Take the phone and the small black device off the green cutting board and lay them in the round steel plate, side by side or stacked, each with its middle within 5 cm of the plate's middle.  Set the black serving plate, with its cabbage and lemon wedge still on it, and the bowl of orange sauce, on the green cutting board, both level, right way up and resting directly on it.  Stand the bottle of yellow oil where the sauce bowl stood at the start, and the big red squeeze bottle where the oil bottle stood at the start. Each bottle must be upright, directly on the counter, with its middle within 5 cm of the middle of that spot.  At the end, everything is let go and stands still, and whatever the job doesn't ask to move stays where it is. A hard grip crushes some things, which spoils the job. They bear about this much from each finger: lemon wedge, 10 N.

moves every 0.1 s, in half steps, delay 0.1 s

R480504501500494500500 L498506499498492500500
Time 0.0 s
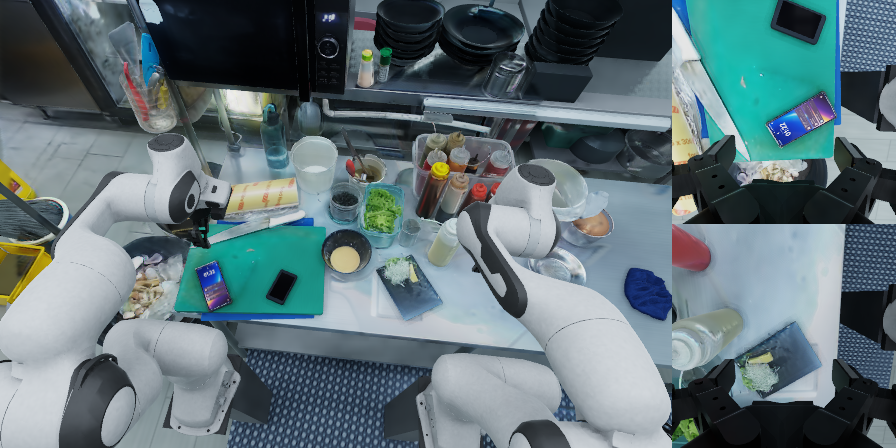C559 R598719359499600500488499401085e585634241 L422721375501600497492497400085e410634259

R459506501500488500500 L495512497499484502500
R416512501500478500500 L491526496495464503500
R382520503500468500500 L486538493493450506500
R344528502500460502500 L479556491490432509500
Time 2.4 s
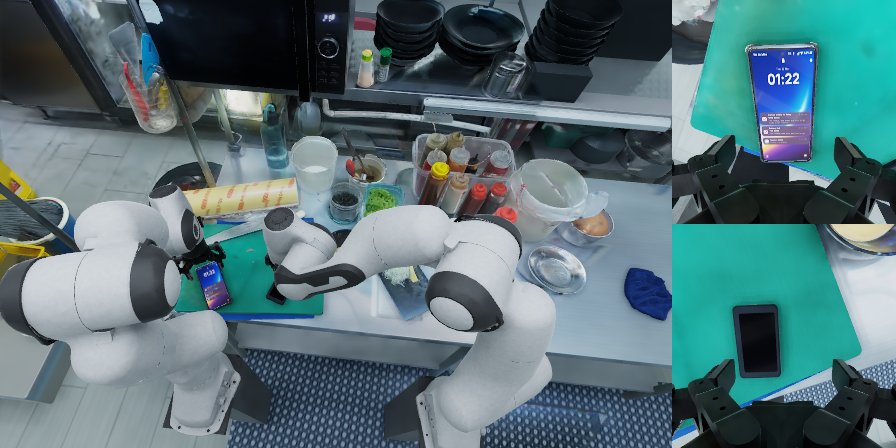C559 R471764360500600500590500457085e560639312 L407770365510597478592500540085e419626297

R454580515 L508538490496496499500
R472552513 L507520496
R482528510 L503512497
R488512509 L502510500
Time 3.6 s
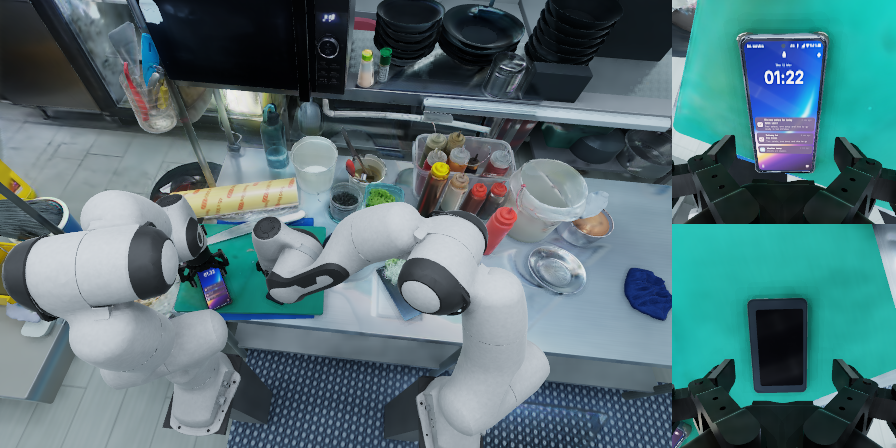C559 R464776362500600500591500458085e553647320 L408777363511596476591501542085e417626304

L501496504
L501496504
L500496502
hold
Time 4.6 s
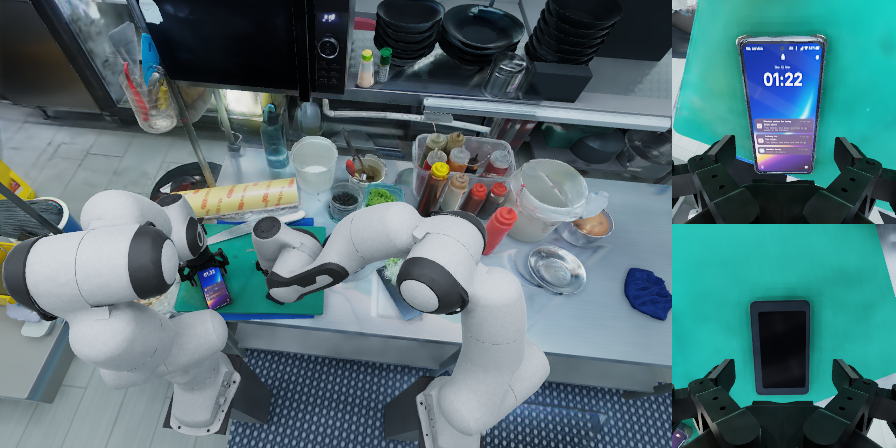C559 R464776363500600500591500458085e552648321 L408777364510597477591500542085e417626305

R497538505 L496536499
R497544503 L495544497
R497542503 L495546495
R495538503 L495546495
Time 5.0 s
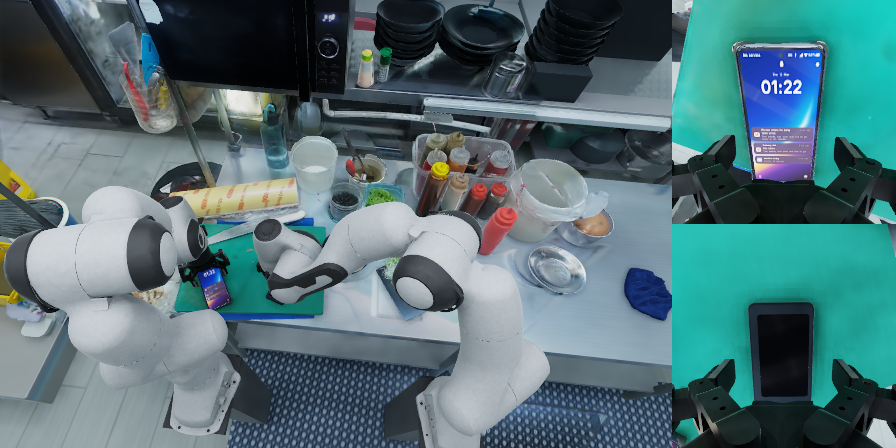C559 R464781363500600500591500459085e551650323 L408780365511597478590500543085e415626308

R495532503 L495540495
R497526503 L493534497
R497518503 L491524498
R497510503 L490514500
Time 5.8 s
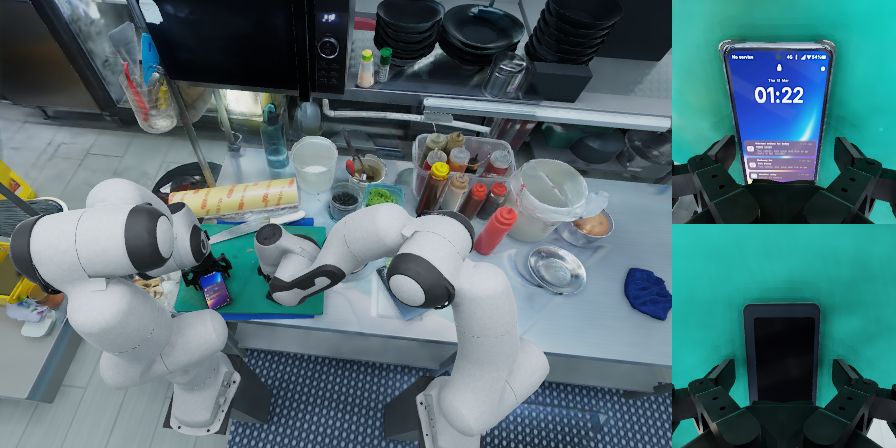C559 R463786363500600499591500459085e549653325 L408786364512597477590499543085e412628316

L490506500
L492504500
L494504499
hold
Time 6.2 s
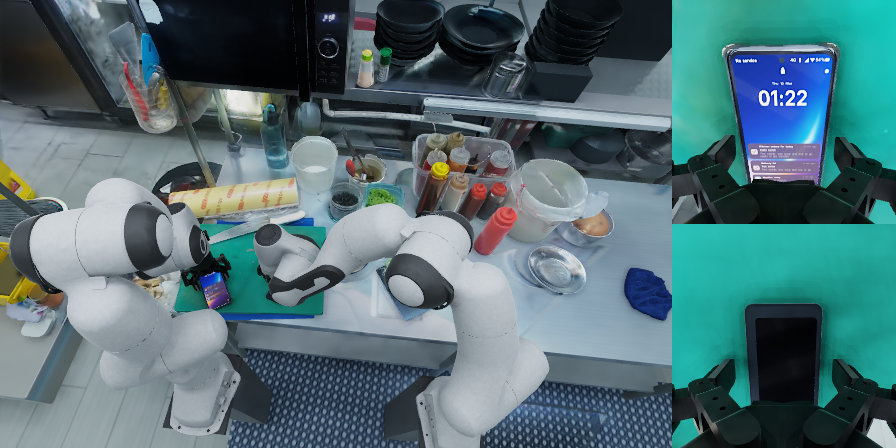C559 R463786363500600500591500459085e549653325 L407786364511597477591500542085e412628316

hold
hold
hold
hold
R502500500500498500460 L502498500500500500460
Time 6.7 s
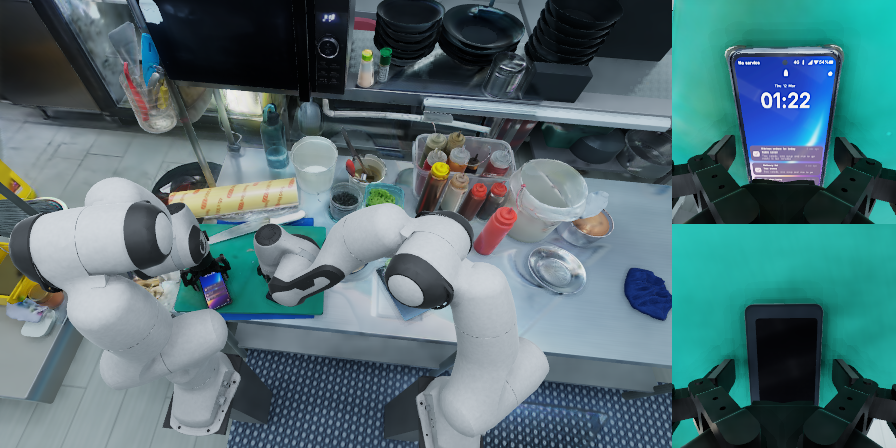C559 R463786363500600499591500459085e549653325 L407786364511597477591500542085e411628317

R502500500500498500460 L502498500500500500460
R502500500500498500460 L502500500500500500460
R502500500500498500460 L502500500500500500460
R508470498500498500460 L516478498500500500460
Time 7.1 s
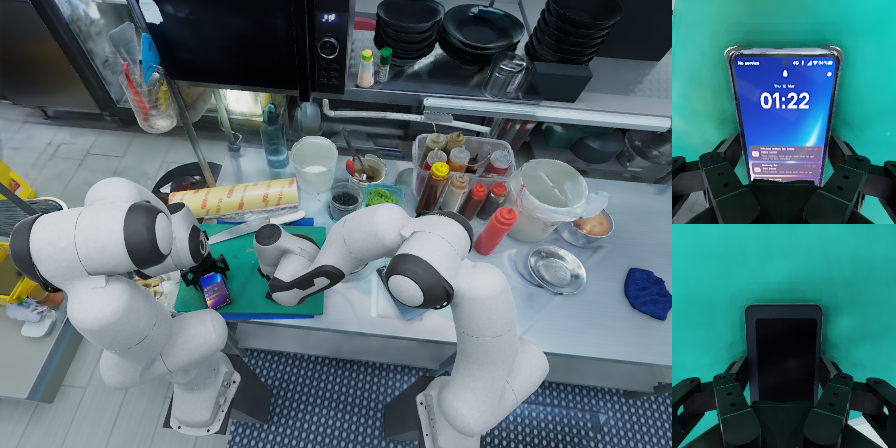C559 R463786363500600500591500459059e549653325 L407786364511597477591500542074e411628317

R516440498500498500460 L529456499500500500460
R542408496500504500460 L566438499
R572380493500508498490 L596424498
R628376486498518499490 L633432497
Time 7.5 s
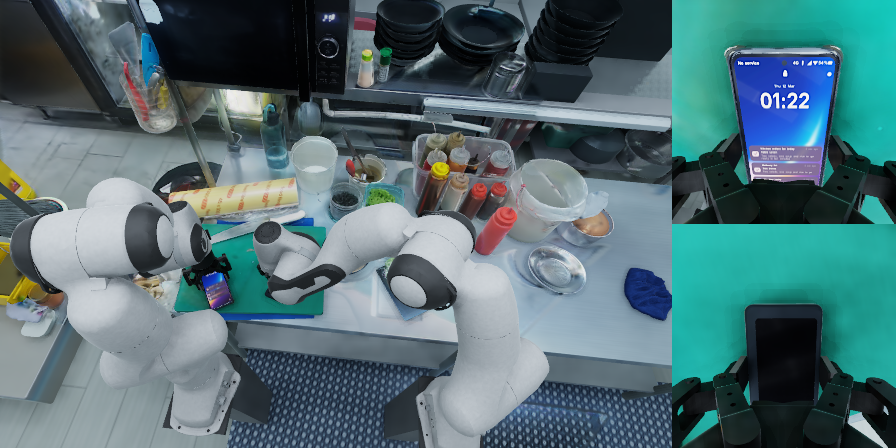C559 R463782365499600501591501458059e551651323 L410785365511596476591500542074e413628315

R676384479498524499490 L652446493
R712400475498528499490 L662466489
R731412470499530496490 L663480484
R733420468500532498490 L659486485
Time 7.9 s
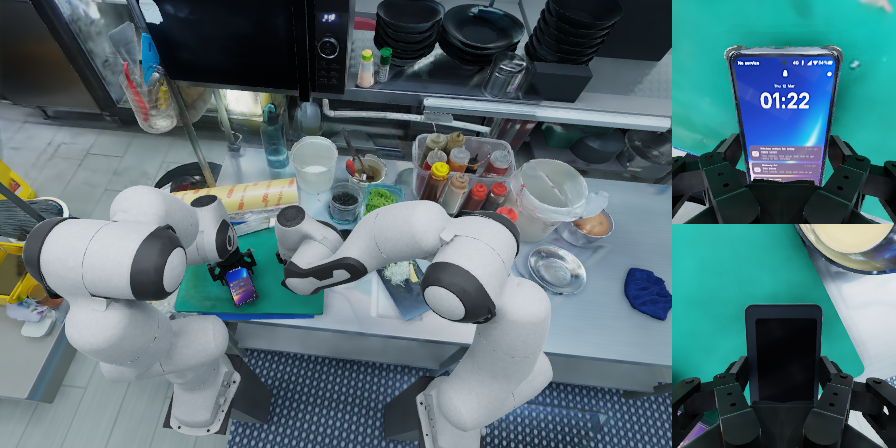C559 R482767366499600499585500447059e563638312 L432779365510597476591501542074e420627308

R726424465502532500490 L659490493502500500490
R722430466504532499490 L658494498
R722434466504532499490 L660500499
R722442466502534500490 L644506499499498494490
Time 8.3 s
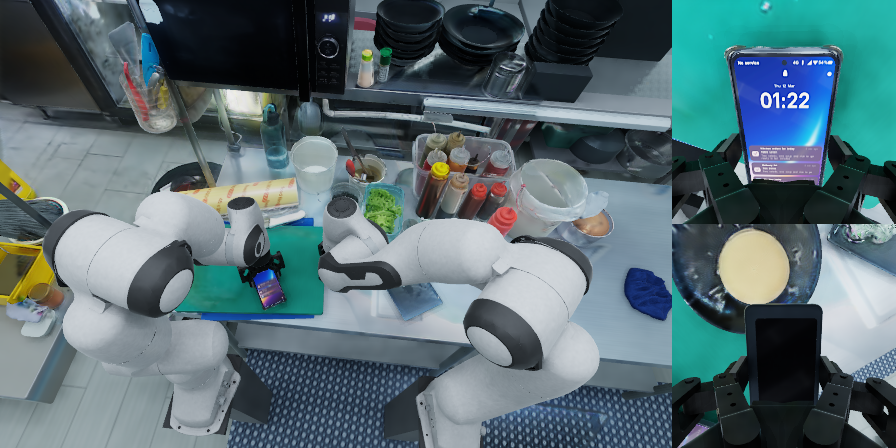C559 R512758365500600499575499433059e575628292 L454778364507597478591502541074e424627308

R722448464502534500490 L627512499498498492490
R719458463502536501490 L588524500497498495490
R715466462500536502490 L558532501
R712474458501536504490 L531536501
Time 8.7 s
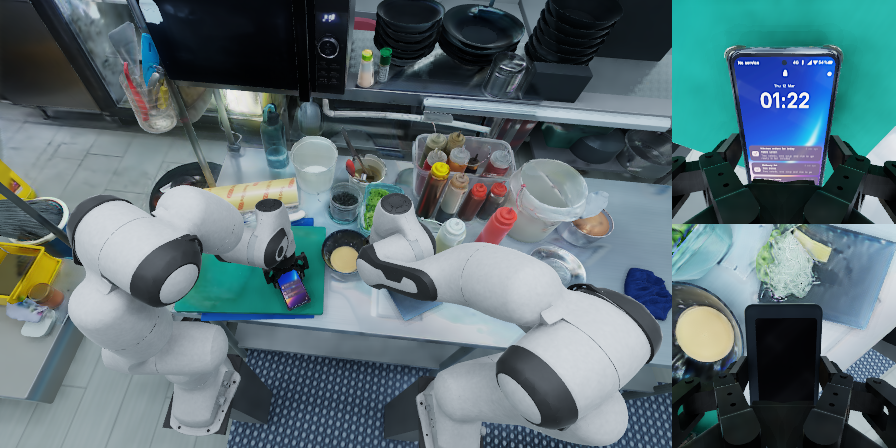C559 R543751364501600500561499421059e583626273 L471779364509597478591501541074e426629315

R708480457501534504490 L516534500
R706488458501534504490 L510530500
R706492460500534502490 L507526503
R704496460500532500490 L505516503
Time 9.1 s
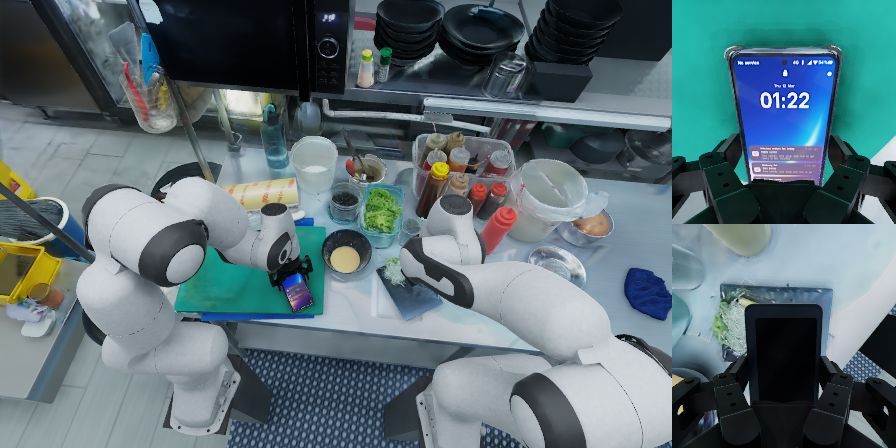C559 R574748362500600500545500411059e587627259 L474785363510597477591501541074e427631322

R702498461500532500490 L505508503
R699500463500532500490 L507502503502502500514
R697502466500534500490 L505500503502502500511
R695504473500534500490 L504500501502502500511
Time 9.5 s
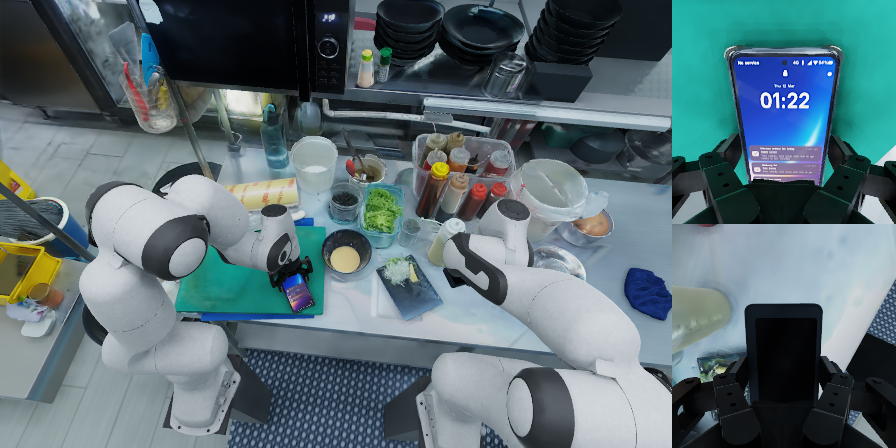C559 R605748359500600500527500404059e586628256 L474786364510597477591501541077e427632325

R694508485498536500490 L504500501500500500506
R695518501499534502490 L502488500
R698528513497534503490 L500476498
R701542526494532501490 L500458498
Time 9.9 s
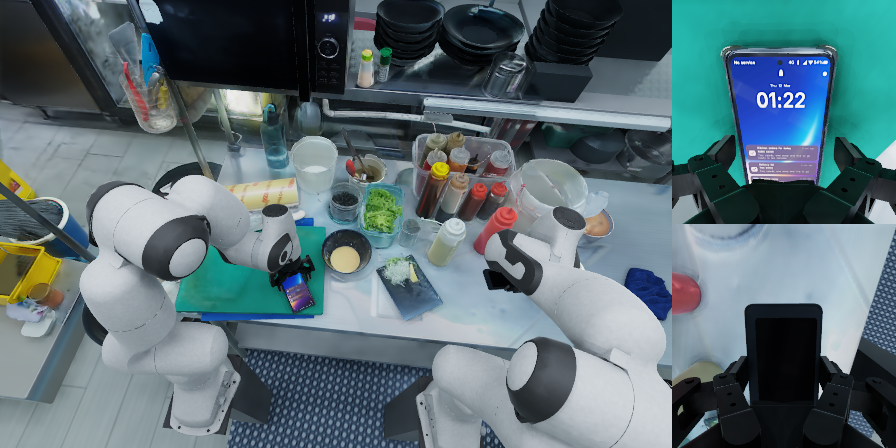C559 R633747356500600503507503400059e587627262 L474786364510597477591500541085e427632324

R701552535492532502490 L497442495
R697562550492532502490 L505410511
R691570562495534503490 L512386526
R684570576497534505490 L529370553505506497500
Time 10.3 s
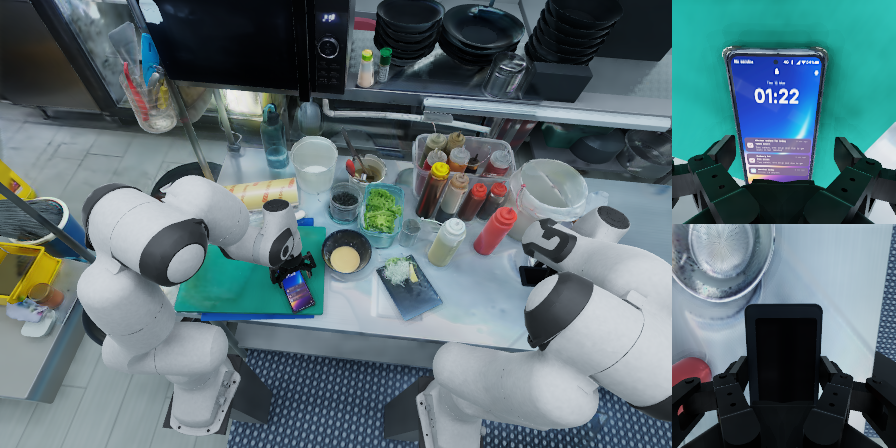C559 R662752360502600502489502401059e598627282 L476781366510597476591501542085e427631321

R680568583497532505490 L542368572508510492500
R658554588497520505490 L545394576520526479483
R638540589499510504490 L542426572527544467483
R600526575499502506490 L538460565532556460472
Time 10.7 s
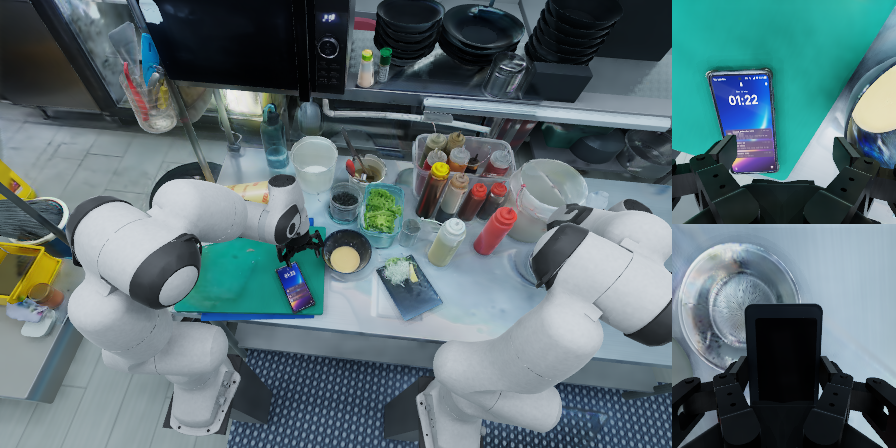C559 R688761370503600500473500404059e610634306 L483765378514597482593493535076e426628313

R568512562502500508490 L536480564535558459486
R534504539504500507490 L534492558533552464480
R511498522504500509490 L534502549529546466492
R496494509504498509490 L531506536521534475490
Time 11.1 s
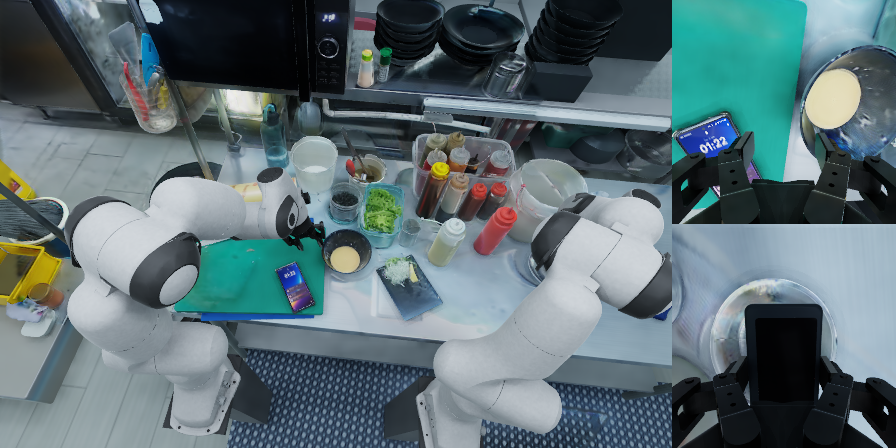C559 R700764378504600498472499404059e617641317 L488761388529596493596471506051e426628314

R491492504504498509490 L525506527514524480500
R490492502504498509490 L518504516507514488500
R490494502506498509490 L514498509504510491500
R492494502504500507490 L509496504503506493500
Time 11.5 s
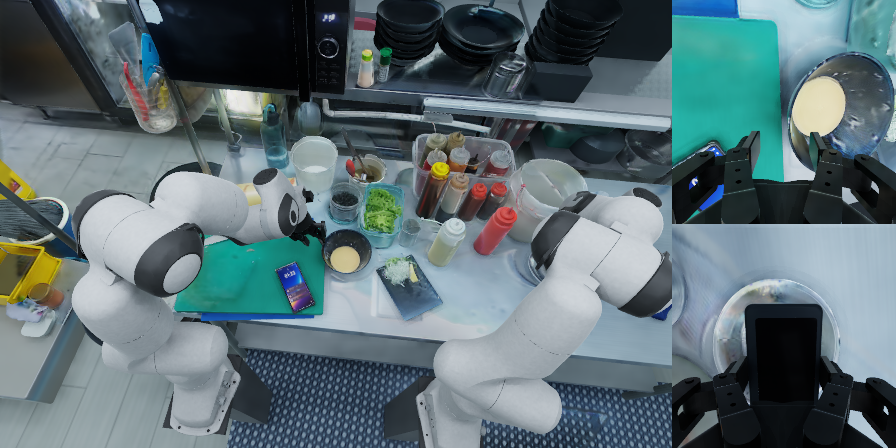C559 R700764379503600498473499404059e618642317 L491763392535593496593465493044e426629318

R494494499503500505490 L507494503503504493500
R494494499 L506494501503504493500
R494496501 L506494499503504493500
R496496501 L504496499
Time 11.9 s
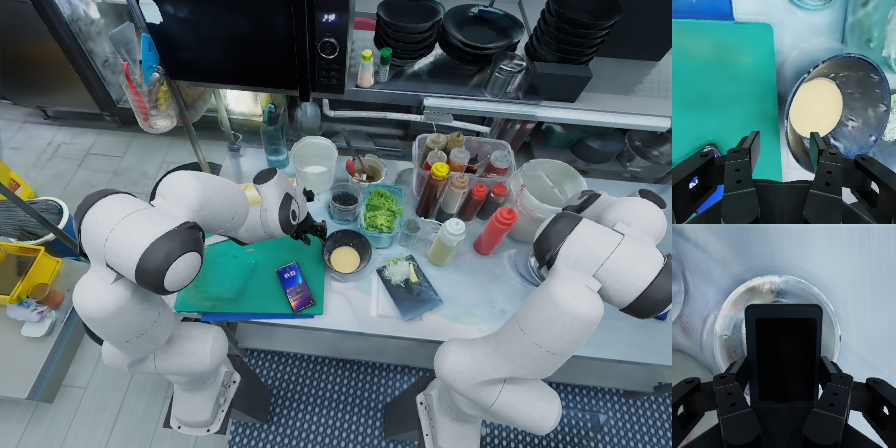C559 R700764379500600499473499404059e618642317 L491763393537593496593463492044e426630318

R496496499 L502496500
R498496499
hold
hold
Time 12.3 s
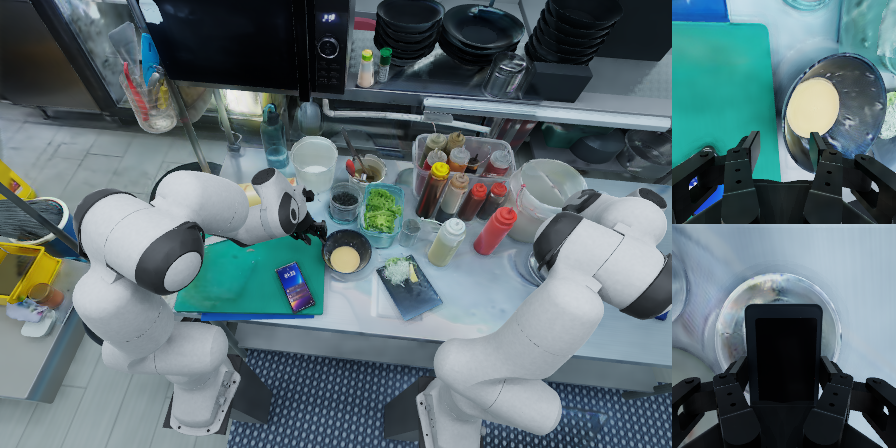C559 R699764379500600500473500404059e618642317 L492762393538592496592462490044e426630318

hold
R499502496
R499502496
R499502496
R499502496
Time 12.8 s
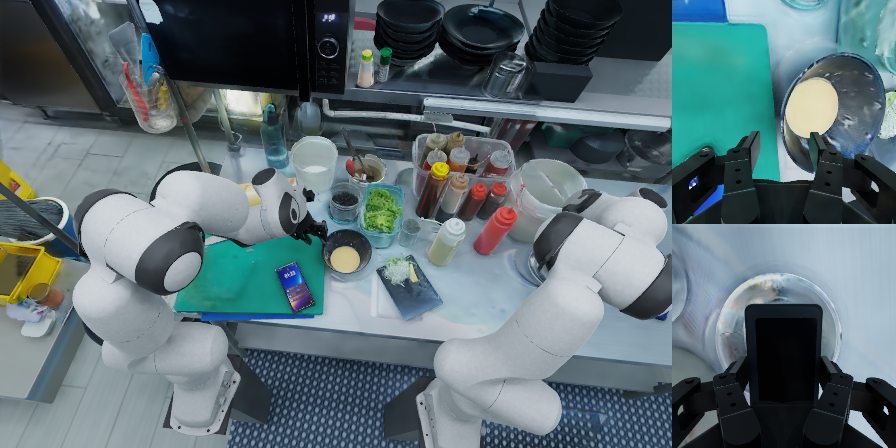C559 R699763380500600500473500404059e618641316 L492762393538592496592461490044e426630318

R499502496
hold
hold
hold
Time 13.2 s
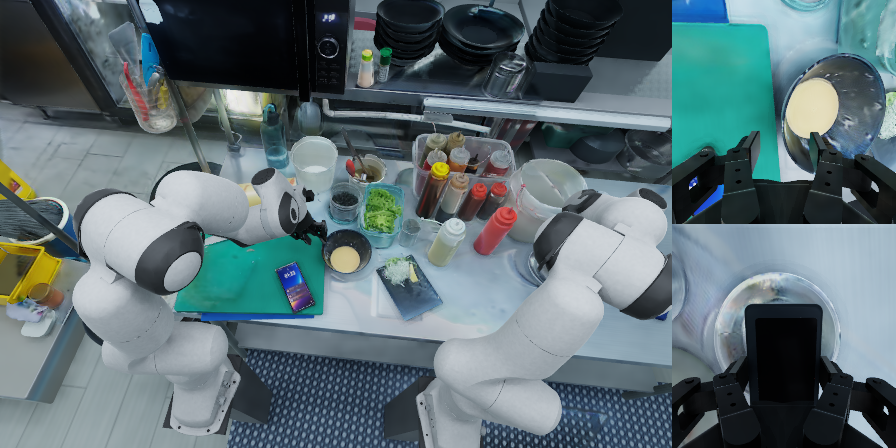C559 R699764379499600500473499404059e618642317 L492762393538592496592461490044e426630319

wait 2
R496520507500508500490 L502516501
R489542513500516500490 L508532506
R484566520500528498490 L517556504
R484588528500536498490 L527578502
R489596531499528496490 L530586497
R495598532499518496490 L534586496
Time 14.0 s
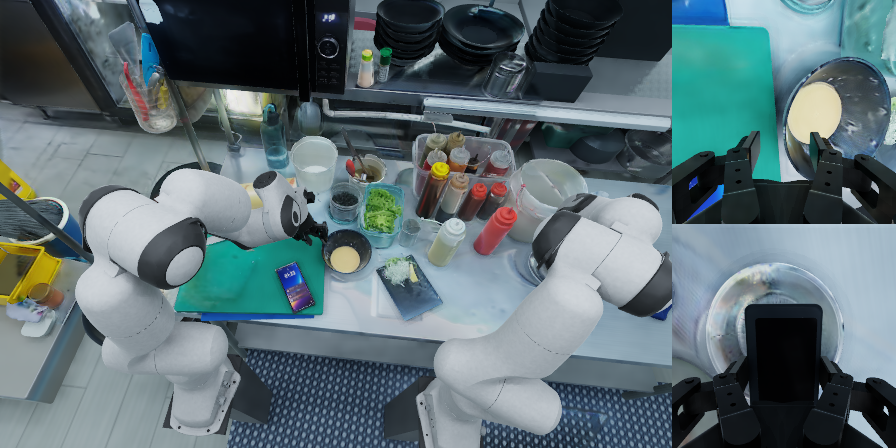C559 R697770380499600501462500408059e619643318 L493766393538592498592462491044e427631322

R503590528497510497490 L533572500
R508580525498506499490 L532560505
R512562524 L524544507
R514550525 L518532508
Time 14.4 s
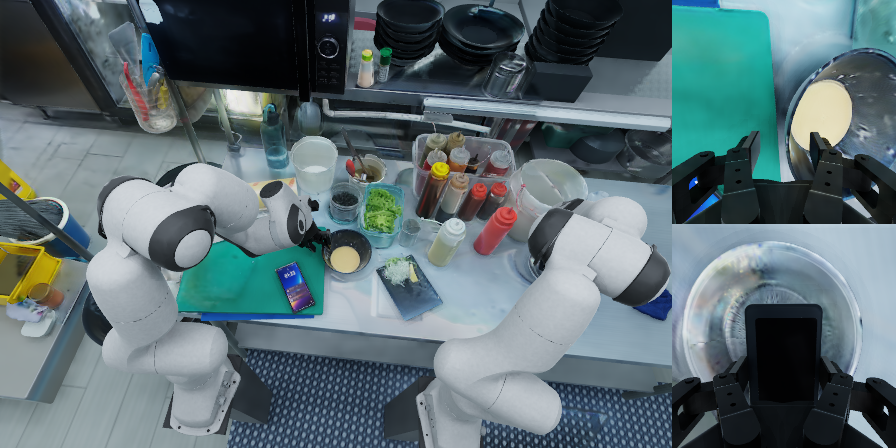C559 R695781381499600500458499409059e621648324 L496775392538592497592462491044e428634330

R516542525 L514522507
R514538523 L512518505
R513532522 L510518506499502502460
R513526522 L509518504499502502460
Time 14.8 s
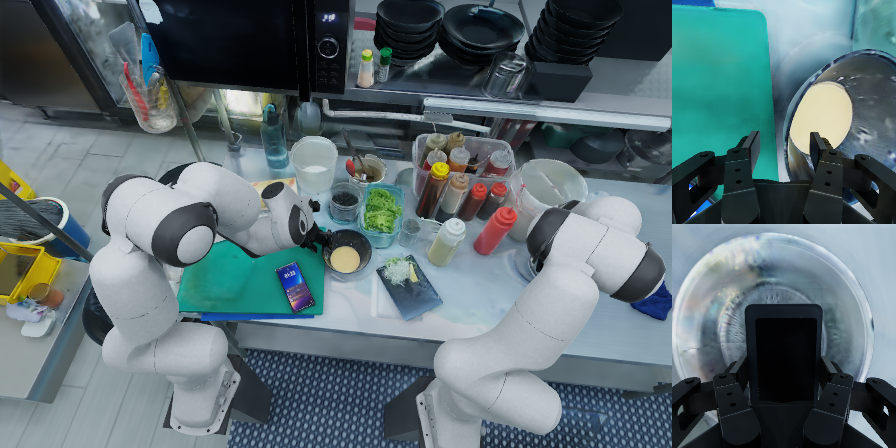C559 R695786381499600499457499410059e622650326 L497776393539592497592461491043e428635332

R515520521501502498526 L507518504499502502460
R515518521501502498526 L505516505498500500473
R513518522501502498526 L503510503498498500488
R513518520502502500518 L500510500498498500494
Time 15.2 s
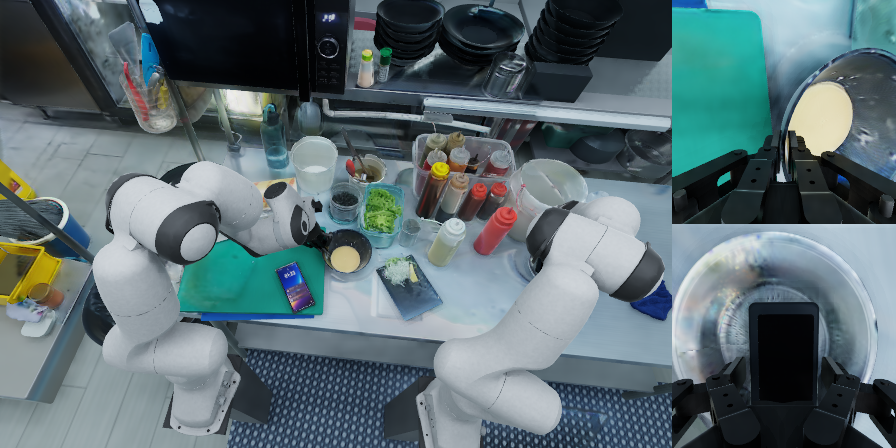C559 R695786381499600499457499410073e622651326 L498777393538592497592461490006e429636333

R509496512500502500506 L500510498498498500494
R505470505 L500510498498498500494
R496432491 L494486493
R487400478 L491464488
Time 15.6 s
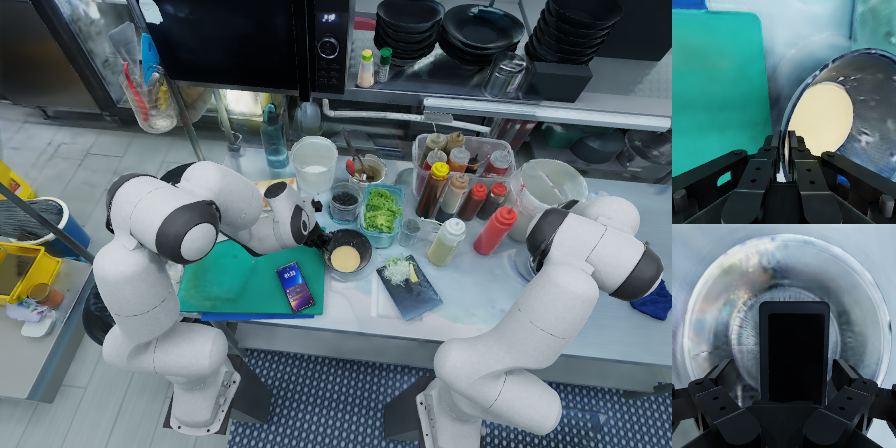C559 R697786384500600500457500410085e623652327 L498777393538592497592462490006e429636334

R476374460 L485434481
R465362449 L482406476
R458382444 L477394473
R452410446 L473390473
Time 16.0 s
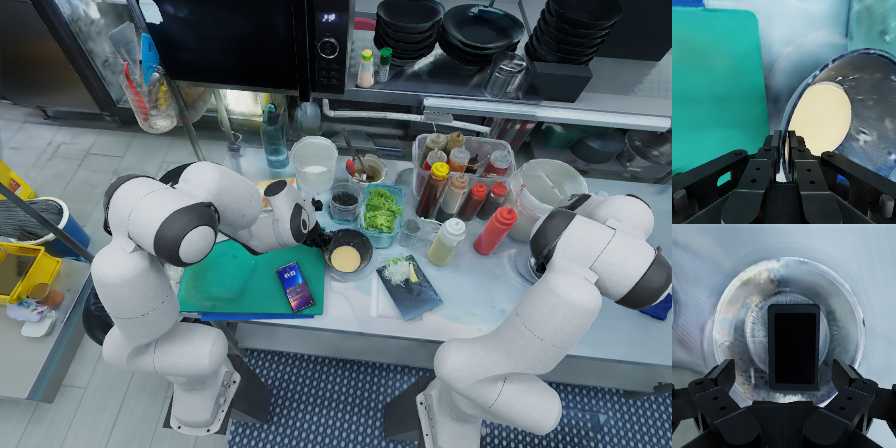C559 R698771383500600502456502410085e620645321 L498774393539592495592461490006e429635331

R456448455 L472410476
R465478463494498499500 L472434476
R470494470494498499500 L474454477
R478500474494500499500 L478466478
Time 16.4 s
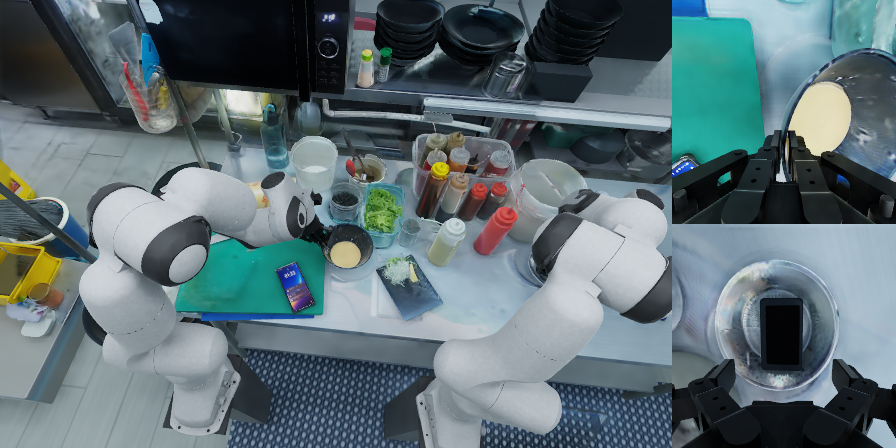C559 R695762380499600503456502410085e616639314 L497765392538592496592462489006e428631323

R480498476493500497500 L481468482
R482496477493500497500 L484468483
R483494481 L485464489
R485492487 L491464496
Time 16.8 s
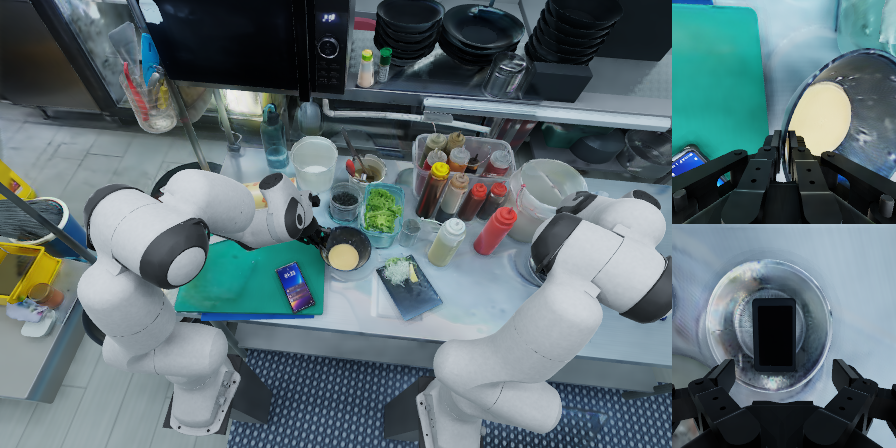C559 R693763378500600500456500410085e615639314 L496766390538592494592462491006e427631321

R492492492 L497466503506500501494
R497494497 L501472506506500501494
L504484507
R504502501 L503494505
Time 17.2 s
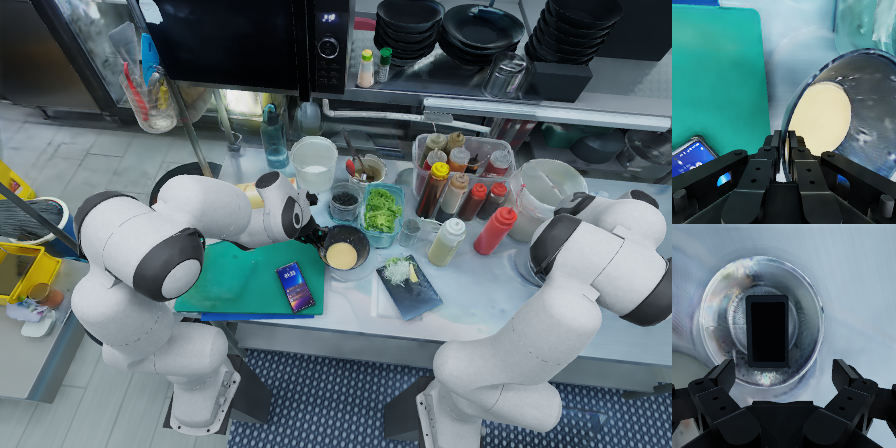C559 R692762376500600500456500410085e614637312 L494762389538593496592462491006e427629316

R505504503 L503504503
R505504503 L503508503
R505504503 L503508503
R505504503 L503506503
R505504503 L503506503
R505504503 L503506503
R505504503 L503506503
R505504503 L503506503
R505504503 L503506503
R505504503 L503504505
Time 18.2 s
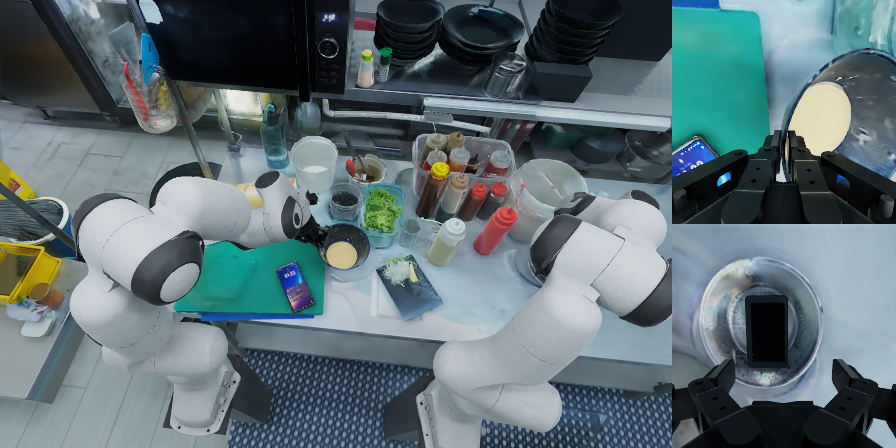C559 R692762376500600500456500410085e613637312 L494761389538593496592462491006e427629315

R505502503 L503502505
R505500503 L504500507
R503498503 L504498507
R503498503 L504498507
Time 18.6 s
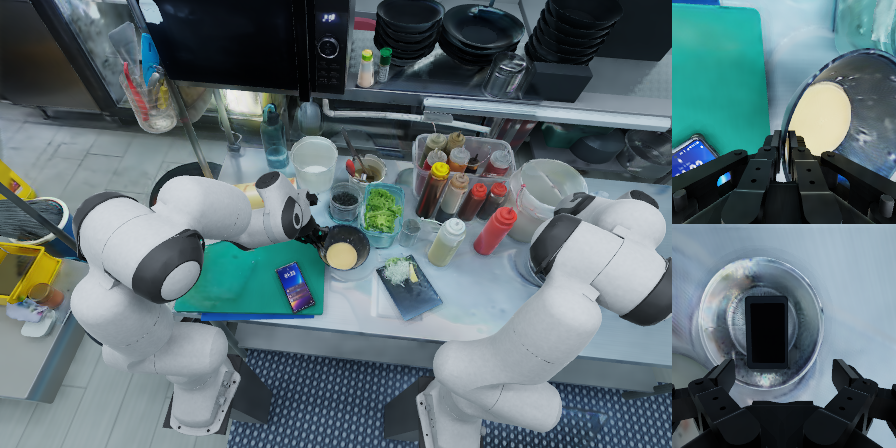C559 R692762376500600499456499410085e614638313 L494762389538593496592462491006e427629316

L501498506
hold
hold
hold
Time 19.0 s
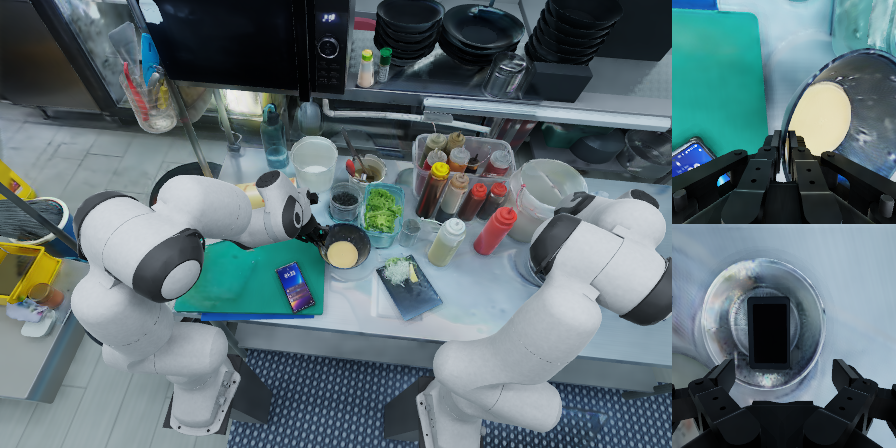C559 R692762377500600500456500410085e614638313 L495761390538592496592462491006e427629316

hold
R471500488500486500500 L483502496
R442500479500474500500 L466502494
R393500464500452502500 L436502488
R350496447502436501500 L409500480
R311488438505422503500 L380496469
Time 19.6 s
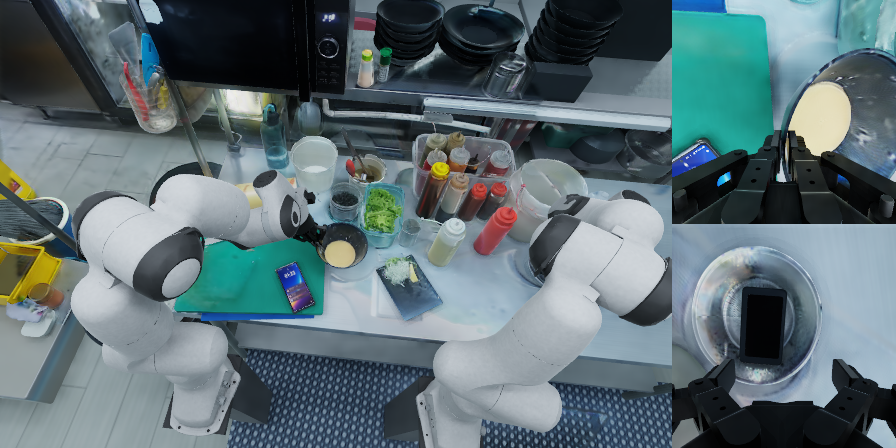C559 R687764376500600497468498405085e612636311 L491762391538593496592462492006e426629316

R286480431507414503500 L361488459
R273478434507408503500 L349480451
R271478437507406503500 L346474448
R273482443507412503500 L347472446
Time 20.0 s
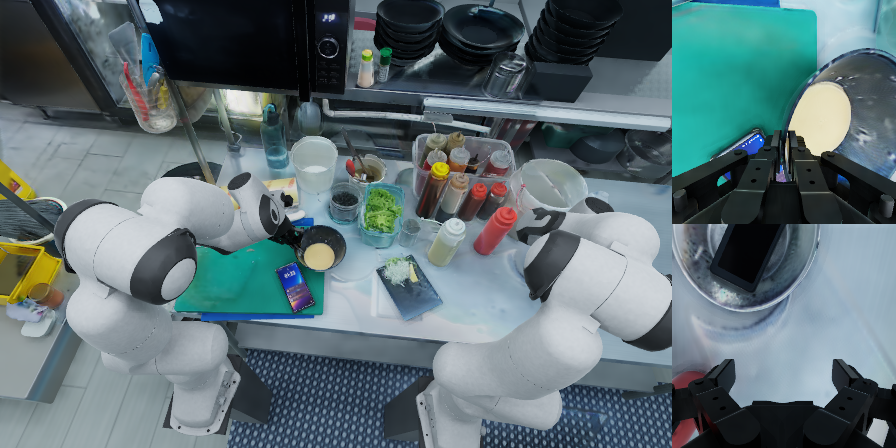C559 R660764369500600497508497400085e603630298 L473765389537593495592463492006e424628312

R277486450507418503500 L351472445
R281488459507424503500 L356474446
R285490467507426503500 L358478445503502495494
R289492476506428501500 L358480445
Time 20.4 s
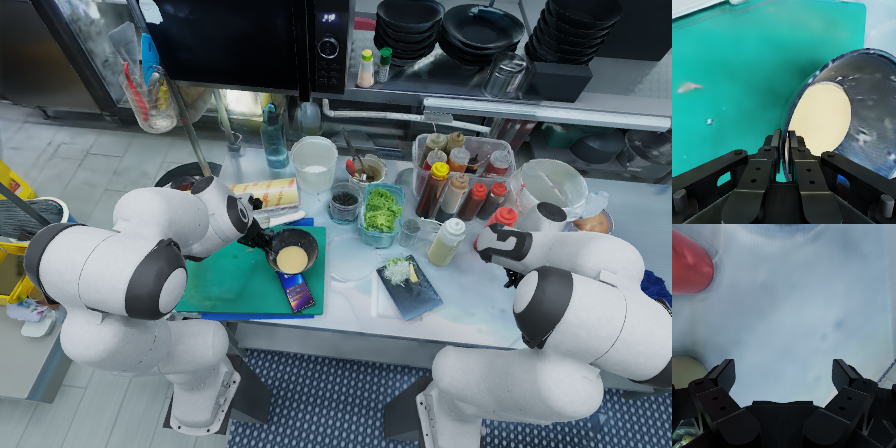C559 R629763365500600497546497411085e594626284 L450764385537593496592463493006e421626303

R292494481506428501500 L358482445
R294494487505428503500 L358482445
R294496491505430505500 L362482446
R297496492503430505500 L366482445
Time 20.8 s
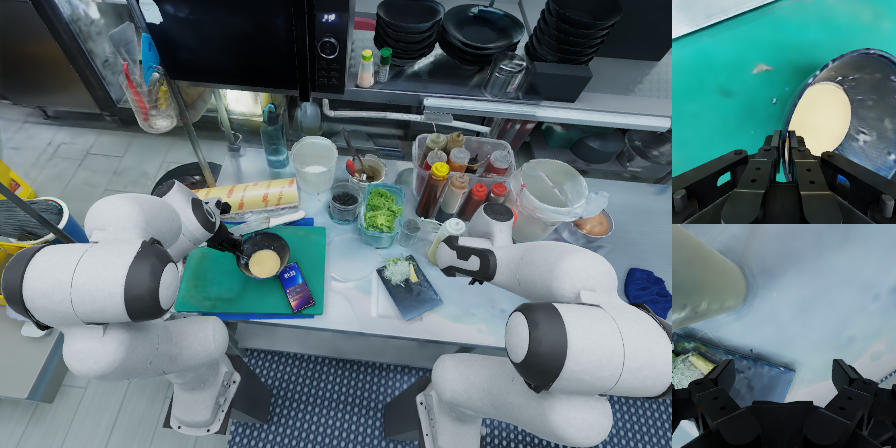C559 R598762366502600498573497432085e589625276 L428764381537593497593463492006e418626298

R299498492503430505500 L368482447501504496494
R299500492501430506500 L373482448501504496494
R300502498499430506500 L375482449501504494494
R299506502497428507500 L383480456501504494494
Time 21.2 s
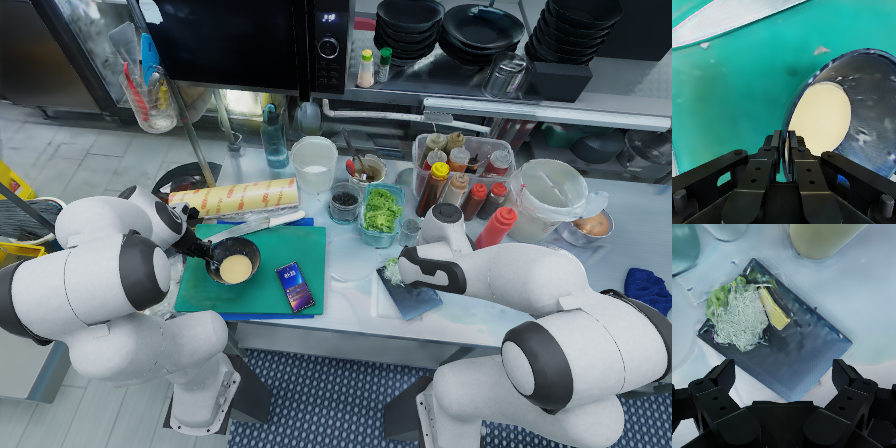C559 R568761365503600501592498461085e587625276 L405764376536593497593464493006e416625297

R300512504495428505500 L388482463501504494494
R299520502495436505500 L407490471501504494494
R297524501493446504500 L425502477498506492494
R298528498493450504500 L455524482498506492494
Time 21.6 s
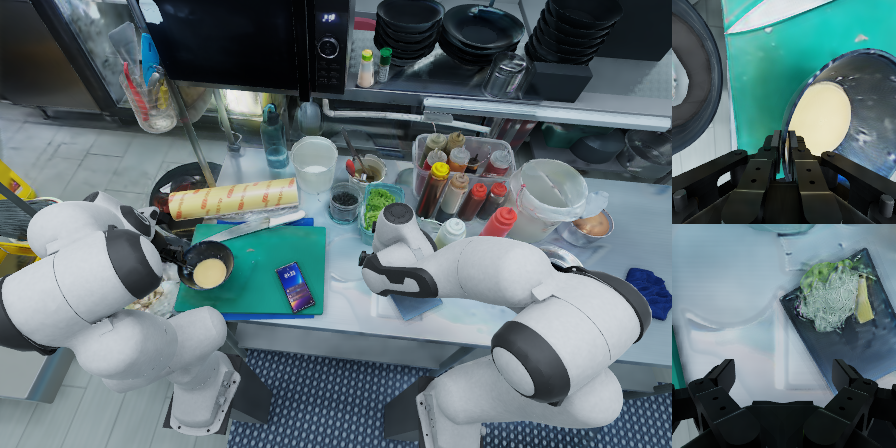C559 R538760366502600503600499494085e582626283 L386762372536593499593464493006e413625297

R300528498494452501500 L478540487496506491494
R302530495494452501500 L496544491496506493494
R303530493496454499500 L503544493499506494494
R313536493495456497500 L507536496499504494494
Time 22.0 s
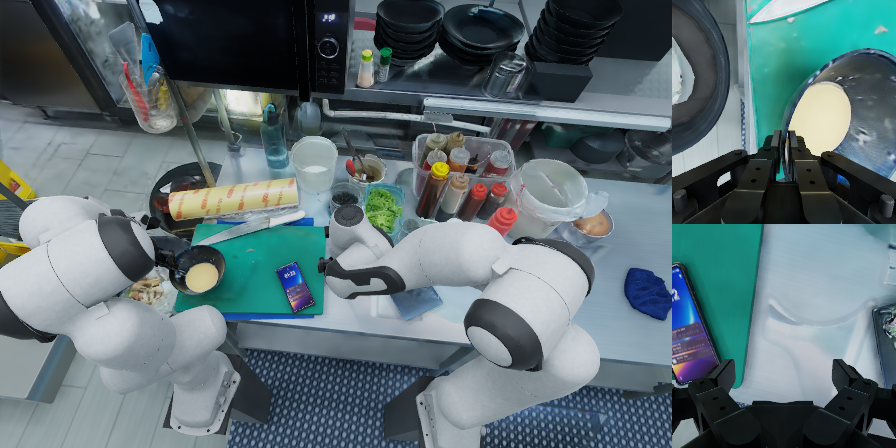C559 R508762365499600502598500519085e573629296 L381767370537593497593463492006e409626302

R322542493495456497500 L510528500501504494494
R354560498495468497500 L513516501503502493494
R383576501495480497500 L513508503503502493494
R423578506497490497500 L515504503504502493534
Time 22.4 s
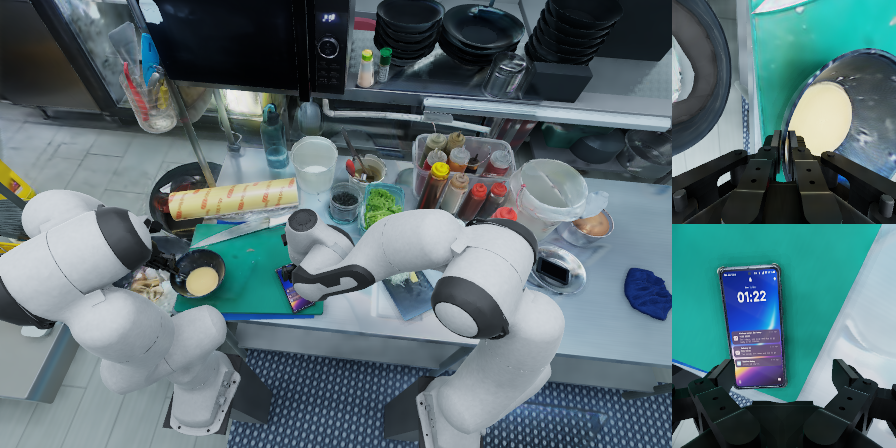C559 R482767363499600501592501538085e563636309 L380771369536593495593463492006e406627307

R452572507497496497500 L515502503503500495534
R475548508 L515502503503500495533
R487524507 L515504501503500495522
R495506505 L506484501503502495510
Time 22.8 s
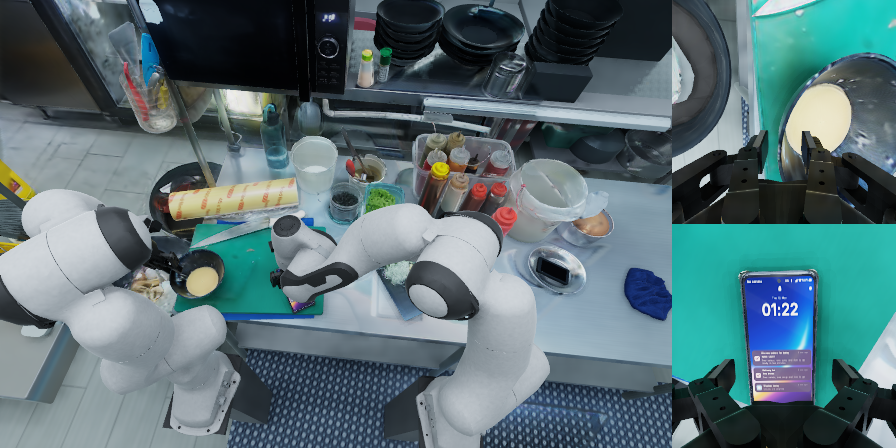C559 R475778364500600498592501540085e556644317 L380771370537593496592463492035e406627307

R497496503 L496464499
R498494500 L483436498
R500496498 L471410499
R501496498 L470408493
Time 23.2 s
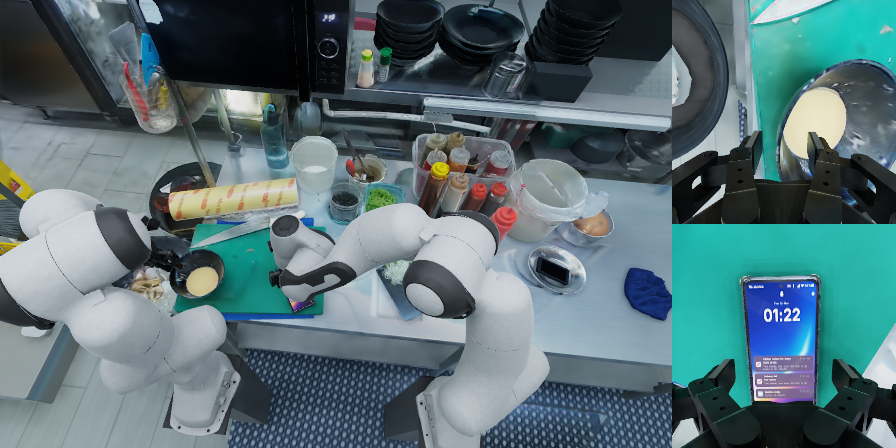C559 R474778364500600499591501540085e555644318 L379768371539592497592461491040e407626306

R504496499 L473414488
R506496501 L483440481
R506496501 L493462477495498503500
R506496499 L498478476493498504500
